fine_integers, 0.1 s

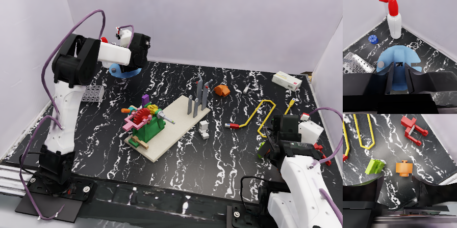R 172 -355 63, 60 -41 -69, -59 -81 -3, 88. L 553 270 100, 68 62 -39, 67 -74 -1, 32. Camera -351 -97 716, 71 13 -69, 18 -98 0
17211,-35536,6253,25647,-8518,11217,8846,55300,26972,10039,-21741,-8308,-14418,3191

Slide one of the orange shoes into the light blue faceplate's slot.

15833,-35991,4883,25501,-8555,10694,8884,55300,26972,10039,-21743,-8305,-14412,0
